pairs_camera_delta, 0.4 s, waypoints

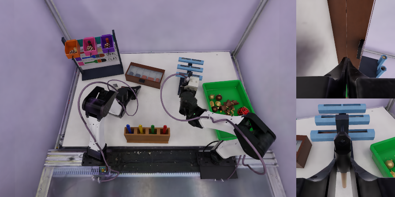R 216 -70 928, 23 -80 56, 97 19 -13, 22. L -62 -73 1100, 30 -64 71, 7 -73 -68, 0. Camera 973, -3 -48 -88

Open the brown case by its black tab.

R: position x=+2 y=-7 z=+6 grip=-22 | L: position x=+4 y=-17 z=+10 rotation rx=-0.1 ry=-0.3 rz=-0.4
